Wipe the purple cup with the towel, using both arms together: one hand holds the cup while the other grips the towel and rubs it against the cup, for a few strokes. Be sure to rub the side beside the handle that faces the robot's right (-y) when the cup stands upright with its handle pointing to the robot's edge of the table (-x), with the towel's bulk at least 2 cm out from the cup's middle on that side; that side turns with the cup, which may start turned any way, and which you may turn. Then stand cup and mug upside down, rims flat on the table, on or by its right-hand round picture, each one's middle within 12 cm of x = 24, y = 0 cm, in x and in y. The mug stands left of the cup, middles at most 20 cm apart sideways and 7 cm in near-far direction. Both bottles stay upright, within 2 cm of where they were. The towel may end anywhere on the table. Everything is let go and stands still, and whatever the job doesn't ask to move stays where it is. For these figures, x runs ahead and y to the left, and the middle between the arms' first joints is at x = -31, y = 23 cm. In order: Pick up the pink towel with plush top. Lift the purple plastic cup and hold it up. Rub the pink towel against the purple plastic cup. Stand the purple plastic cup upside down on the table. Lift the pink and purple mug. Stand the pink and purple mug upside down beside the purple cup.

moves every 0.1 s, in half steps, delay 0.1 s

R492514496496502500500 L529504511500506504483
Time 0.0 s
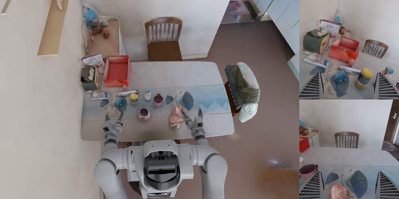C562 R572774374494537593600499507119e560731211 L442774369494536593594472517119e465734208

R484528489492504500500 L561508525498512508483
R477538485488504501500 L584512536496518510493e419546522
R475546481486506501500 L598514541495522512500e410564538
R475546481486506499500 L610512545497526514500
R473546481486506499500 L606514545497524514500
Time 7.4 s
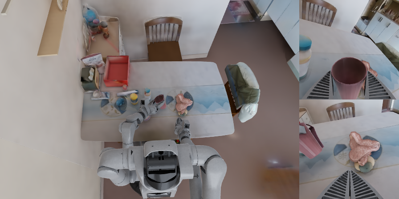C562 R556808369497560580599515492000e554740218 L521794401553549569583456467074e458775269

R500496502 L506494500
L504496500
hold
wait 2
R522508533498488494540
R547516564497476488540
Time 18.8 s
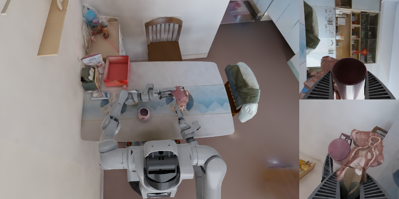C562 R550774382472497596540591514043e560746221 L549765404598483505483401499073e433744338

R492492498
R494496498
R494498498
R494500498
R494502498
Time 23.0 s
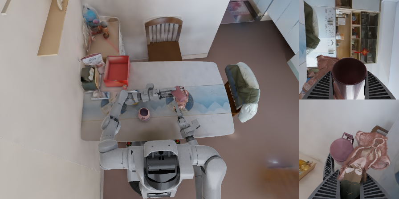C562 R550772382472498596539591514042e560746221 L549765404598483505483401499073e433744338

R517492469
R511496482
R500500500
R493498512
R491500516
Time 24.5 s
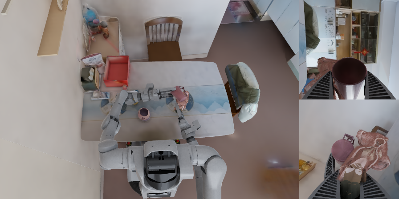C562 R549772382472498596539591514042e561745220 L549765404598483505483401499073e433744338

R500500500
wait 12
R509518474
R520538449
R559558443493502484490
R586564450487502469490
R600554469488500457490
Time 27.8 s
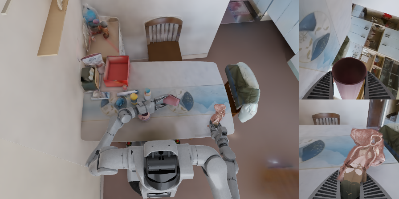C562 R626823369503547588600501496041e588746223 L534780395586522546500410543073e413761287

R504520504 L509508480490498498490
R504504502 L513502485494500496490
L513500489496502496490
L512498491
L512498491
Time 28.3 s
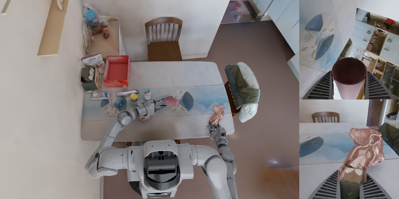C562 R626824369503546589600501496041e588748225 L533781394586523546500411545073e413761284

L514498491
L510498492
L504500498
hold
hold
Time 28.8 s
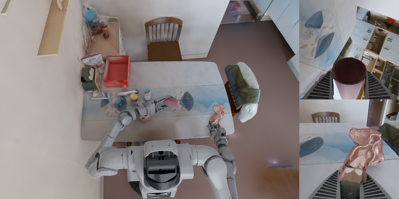C562 R627824369503546589600501496041e588748225 L535781393586522545499411546073e413761284

hold
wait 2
R500500500500500498540
R500500500500500498540
R498502500500500500540
R496502500500500500527
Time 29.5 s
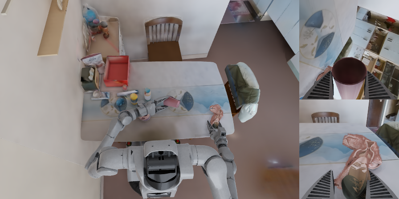C562 R627824369503546589600500496082e588748225 L535781393586522545499411546073e413761284

R498502500500500500518
R500500500500500500508
hold
hold
hold
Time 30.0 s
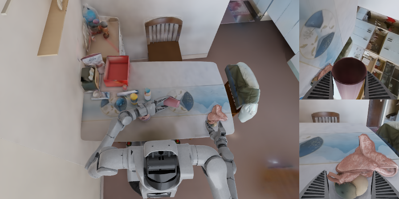C562 R627824369503546589600500496099e588746223 L535781393586522545499411546073e413761284

R499470484
R498442466
R488420451500500506500
R475412445499502512500
R440422463499502528500
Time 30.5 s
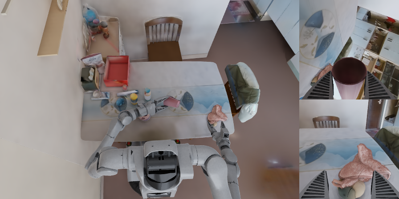C562 R625808362502545589600504495099e586739217 L535781393586522545499411546073e413761284

R413434480498504542500
R398446499500504548500
R393456509502506550500
R391460513502506552500
R391458515502506552500
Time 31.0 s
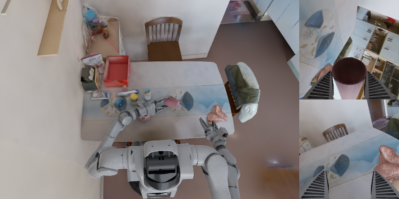C562 R600794363488541590588546491099e580731211 L535781393586522545499411546073e413761284

R391458515502506552500
R391456515504506552500
R393456517504506552500e450512504
R395454519504506552500e446514505
R395452523504506552500
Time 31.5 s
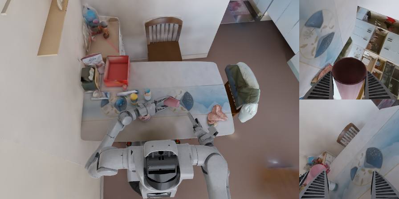C562 R572783367475530592556582488099e570732211 L535781393586522545499411546073e413761284

R397454525504506552500
R404464546504506544500
R413474564502506538500
R442490577503504522500
R466502584504500506500
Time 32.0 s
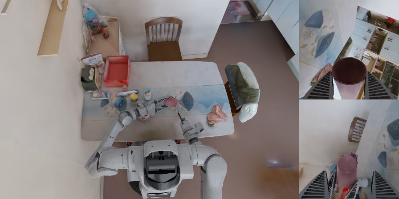C562 R549776379471519594523597487099e559740217 L535781393586522545499411546073e413761284

R479504569e510564553
R482500551e512546539
R491500526
R496498510
hold
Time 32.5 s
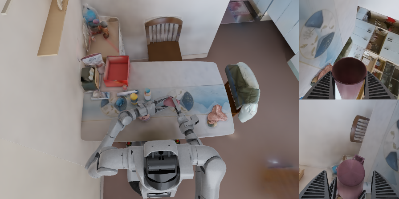C562 R546777389471518594523597489099e559751226 L535781393586522545499411546073e413761284

hold
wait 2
R500502500500500500460
R500500500500500500460
R500498500500500500460
R500498500500500502460
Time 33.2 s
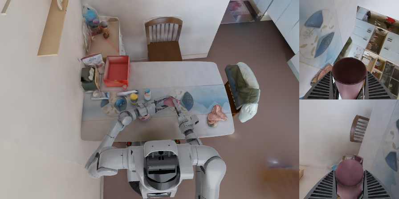C562 R546778389471518594523597489061e559751226 L535781393586522545498411546073e413761284

R500498500500500502460
R500498500500500500460
hold
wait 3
L500500500500500500540
L500500500500500500540
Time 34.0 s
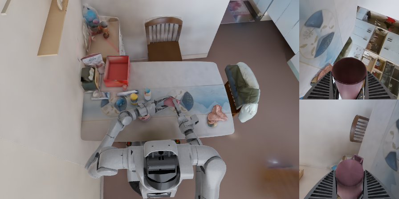C562 R546778389471518594523597488061e559751226 L535781393586522545498411546077e413761284

L500500500500500500540
L500500500500500500516
L500500500500500500507
hold
hold
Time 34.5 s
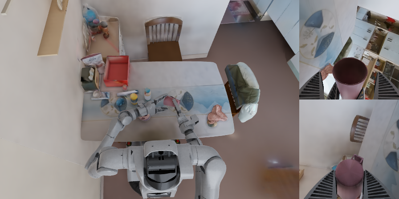C562 R546777389471518594523597489061e559751226 L535781393586522545498411546118e412760283

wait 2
L473494485
L443486469
L430492451509504516500
L427502442520506533500
R512508511501490486490 L442512447526508543500
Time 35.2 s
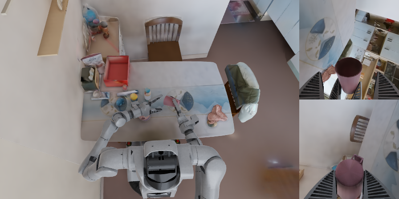C562 R546778390470518594525596489061e565754229 L519778386583530547513408536118e404753276

R523514523503480472490 L460520454528510547500
R528516535506470462490 L468518462530510547500
R532520540506464454490 L470516463530508547500e481470469
R534520542508460450490 L470516463530508547500e486472467
R534518542508460452490 L472516463530510547500
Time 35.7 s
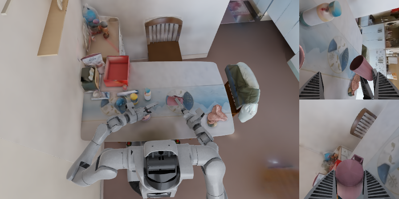C562 R555783396456527585555583502061e585760241 L509782380570548553550414512118e397743268

R534518544508462452490 L470516463530510549500
R538520544508462450490 L470516463530510549500
R542518544506462450490 L472516463530510547500
R544518544506464450490 L472516463530508547500
R546518544508464450490 L472516461530508547500
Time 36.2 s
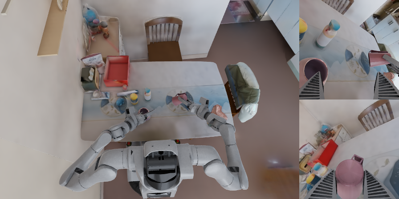C562 R565790406445545570580553529061e613757265 L499786374548558566583446487118e394736262

R542520544508462450490 L474514459528510547500
R544518544508462450490 L474518461528510547500
R548512546508464450490 L472520463528510547500e499486476
R548524548508464450490 L467548474524508541500e503494480
R550536550510464450490 L465574484522506537500
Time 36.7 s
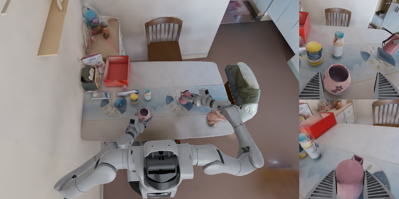C562 R575799414447566554579515559061e629744285 L490791368529554579595491472118e393733257

R538546542510478468490 L472586501511504521500
R520552533507490484490e485520523 L481584513502502506500
R505550516504496496490e478536507 L485560521
R495532512 L489540518
R496518504 L496518510
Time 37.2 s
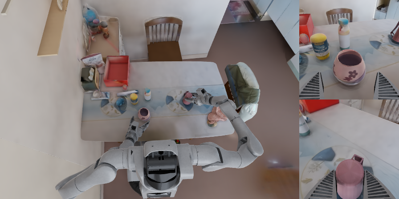C562 R580813419452571551573501568061e630742293 L485809369525553581595501470118e394736257

R496504502 L500504504
R498498504 L504498502
R498498504 L504498500
hold
hold
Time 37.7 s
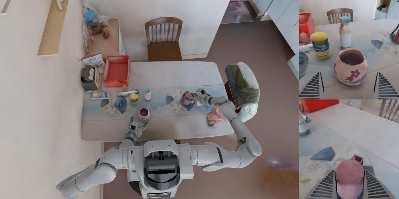C562 R580814420452571551573501568061e629743293 L485810370525553581595501470118e395736257

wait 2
R502504500
R502508500
R500508500
R498508500
R500508500
R500500500
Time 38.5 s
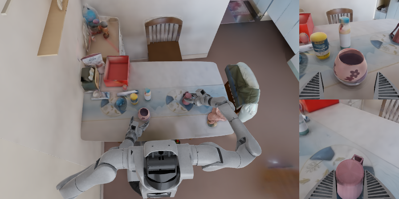C562 R580815420451570552573501568061e629744293 L485810370525553581595501470118e395736257

R500500500
hold
hold
hold
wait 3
R498500498500500500540
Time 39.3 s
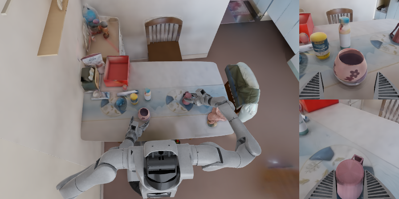C562 R580815420452571552573501568061e628744293 L485810370525553581595501470118e395736257

R498500498502500500540
R500500500502500500535
R502500502500500500508
hold
hold
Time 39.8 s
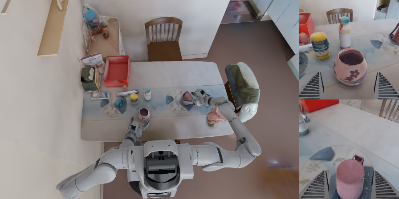C562 R580815420452571552573500568099e629743293 L485810370525553581595501470118e395737258

hold
R515482485 L505510514
R527460471 L511520527
R526444457 L508526546
R524436451 L509528555
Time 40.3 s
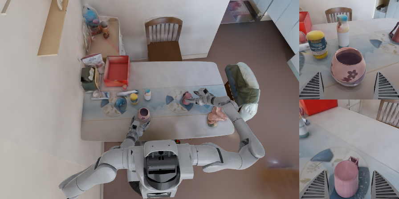C562 R585802417452569554574499567099e632739289 L488815374526553581595501469118e398742260

R518444455e508486468 L510524553
R512454461e501500478 L510522549
R505460474 L506516538
R505472482 L501510528
R501490488 L499506516
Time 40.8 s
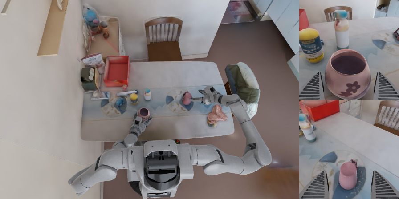C562 R589791411452570552573500568099e634735285 L490819382525553581595501470118e402749264

R498498494 L498504508
R498500496 L496504504
L496504502
L496502502
hold
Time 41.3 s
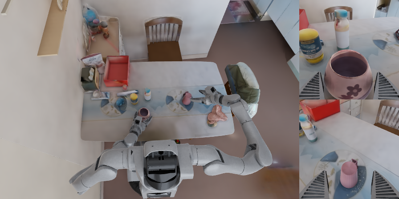C562 R589791411452571552573501568099e634735285 L490819383525553581595501470118e402750265

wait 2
R498500500500500500521 L498500502500500498460
R500500500500500500521 L500500500500500498460
R500500502500500500511 L502502498500500500460
L502502498498500500460
L500500498498500500460
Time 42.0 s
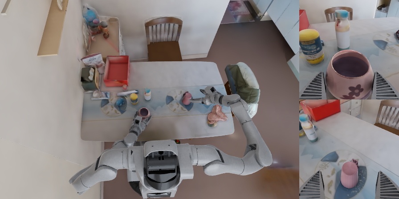C562 R588791410452571551573501568119e634735284 L490819384525553581595501470108e402750265

hold
hold
R487494485502502510500 L502468498
R475490471503504518500 L502434498
R460492450505504526500 L508404496499500484490
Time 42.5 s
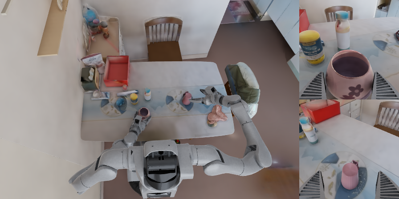C562 R587789409449567553574504567119e632738280 L490813383525553581595501470108e401748263

R455492442505504530500 L514396491494500468490
R453492438502504532500 L523424481488500453490
R453488440504504532500 L527450477485500443490e499472434
R455486442504506532500 L521468479483500441490e509482430
R457486442504506532500 L517474481483498441490
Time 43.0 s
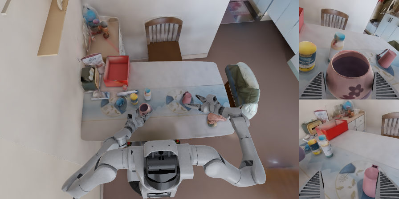C562 R575785395435548558573521565119e623747263 L495794381546547575587459472108e398741255

R457486442504506532500 L515472483483496441490
R459484444504506532500 L513470487485496441490
R457486442504506532500 L511470488485496441490
R457486442504506532500 L509470488485496441490
R457484444504506532500 L510468490485496441490
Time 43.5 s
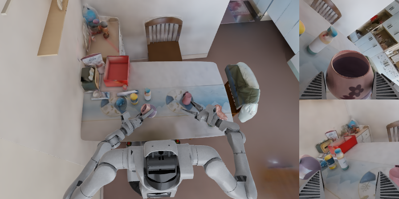C562 R563780380427524564567539563119e608752244 L500785376566524571548414484108e402741245

R459482444504506532500 L510470490483498441490
R459482444504506532500 L513468489485498441490
R461484444505506530500 L512466491485498441490e533532490
R461482444507506530500 L512466491485498441490e534534492
R462484446504508532500 L512464493485496441490
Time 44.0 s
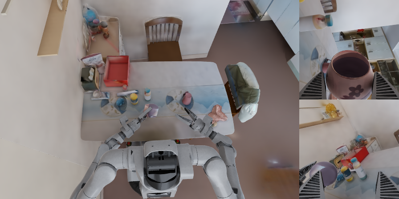C562 R551775367426499567556554563119e592752232 L504776372571497570496400499108e409747242

R470488453503508528500 L514464493485496441490
R474488457503506524500 L516464493487498441490
R482492467503504518500 L548472500488498447490
R487496475501504514500 L578480508490498455490
R495498488502502506500 L583486516495498474490
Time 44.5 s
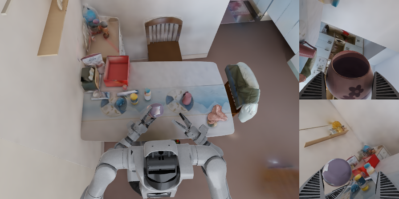C562 R545773359430485570549561562119e582750226 L516771370565476572455411511108e419756243

R500500496 L577496524500496492490
L559502521e554532509
Re514492495 L541502518
Re514492495 L522500511
R500504498 L506500508
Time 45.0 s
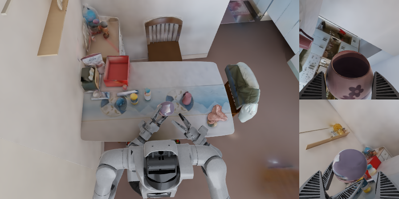C562 R545772358430485569549561563119e582750225 L530771373563473573451413510108e430764245

L498500504
hold
hold
hold
hold
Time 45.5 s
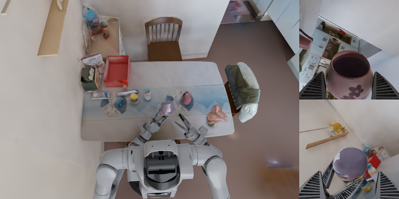C562 R545773358430485570549561562119e582750226 L530771373563474573451413510108e431764246

hold
R481494525
R462488550
R451478564
R451476566
R461478552
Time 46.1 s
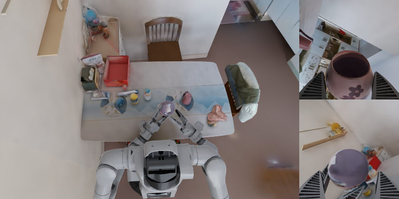C562 R537771369430485570549562561119e582754229 L529771373563474573452413510108e431764246

R472482537
R485488519
R494492508
R498496502
R498498502
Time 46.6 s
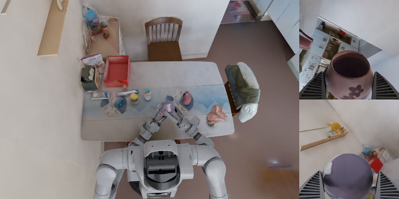C562 R534769374430485570549561562119e581757233 L529771373563474573452413510108e431764246

R498498502
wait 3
R496500498
R492502494
R492502494
R498502496
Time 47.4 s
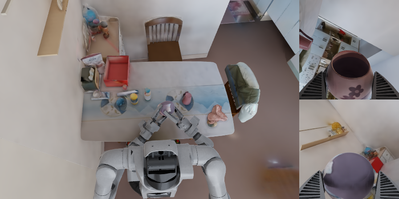C562 R533769373430485570549561562119e581757233 L529771373563474573452413510108e431764246

hold
hold
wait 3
R500500498498500500460
R500500498498500500460
R502502500500500500460
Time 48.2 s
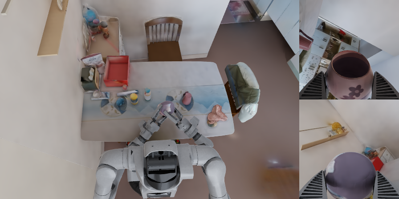C562 R533769373430485570549561562108e581757233 L529771374563474573452413510108e431764246

R502502500500500502460
R500500502500500500460
hold
hold
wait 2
L500498500500500500514
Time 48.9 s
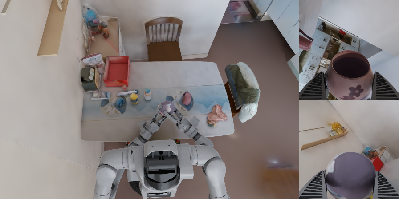C562 R533769373430485570549561562108e581757233 L529771374563474573452413510108e431764246

L502500500500500500512
L502500500500500500512
hold
hold
hold
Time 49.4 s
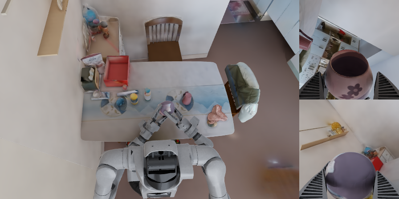C562 R533769373430485570549561562108e581757233 L529771374563473573452413510118e430763245

hold
L492506490
L483510479
L473514469
L472514463
R509516524495502484490 L470514461
R518532551492502466490 L470514461
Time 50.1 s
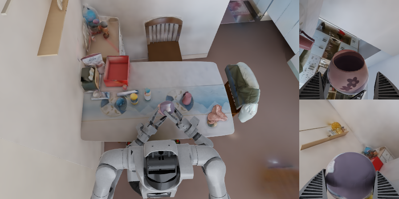C562 R533771375430489570552560561108e584758235 L523773367562473574451413510118e426760242

R524542575488500449490 L468512460
R526548587487500441490 L466510462
R528548591489500437490 L466506464
R530546594489500437490 L464504466
R532546596489500437490 L461500468
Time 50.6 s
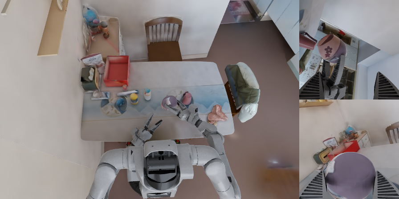C562 R541786396437533570577534554108e599762254 L514775359562474573452413509118e421754237

R530544596489500437490 L459498470
R530554592491500443490 L459496470
R532562590492500448490 L459496472
R529572563496502466490 L465498474
R520568539501504486490 L469498477
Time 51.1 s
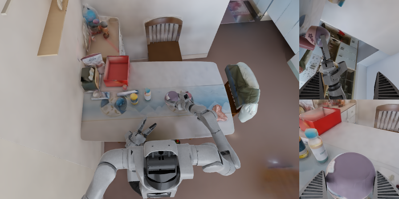C562 R546804414459564565585502552107e607765283 L504774353563474573452413509118e415747234

R511564513 L477498481
R508552502 L483498485e499488488
R502530498 L490498492e502496490
R502514496 L498500496
R502504498
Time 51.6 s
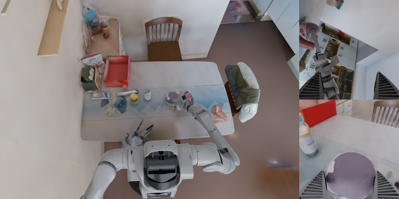C562 R547813416460564566586501551107e606765284 L500773350563474573452413510118e414744232

R502504498
R502504498
R502504498
R502504498
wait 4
R500504500
R500506500
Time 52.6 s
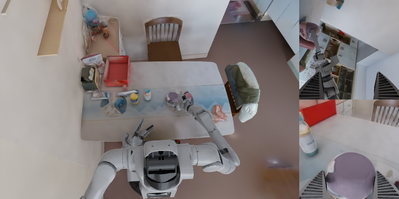C562 R548814416461564566586501551107e606765284 L500773350563474573452413510118e414744232

R498510498
R498510498
R498510498
R498510498
R498512498
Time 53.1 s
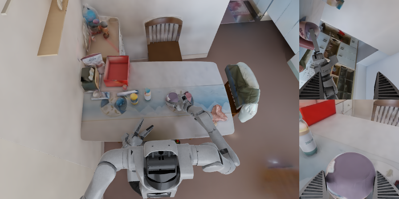C562 R548815417461564566586501551107e606765283 L500773350563474573452413510118e414744232

R500500500
R500500500500500500490
R500500500
hold
hold
